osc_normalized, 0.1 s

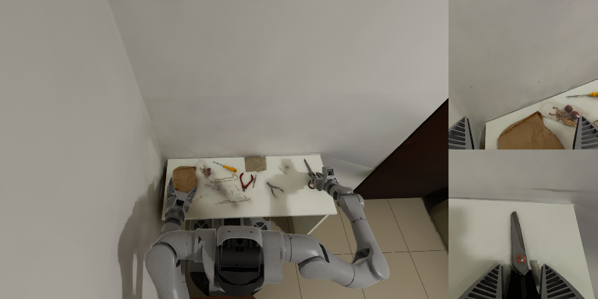R 526 -466 19, 70 10 -71, 14 -99 0, 43. L 360 249 193, 92 -3 -38, -14 -95 -28, 119. Camera -190 46 1340, 55 1 -83, 3 -100 1

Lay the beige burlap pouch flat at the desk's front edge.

[-0.001, -0.007, 0.002, 0.000, 0.000, 0.000, 0.26, 0.000, 0.000, 0.000, 0.000, 0.000, 0.000, -0.98]
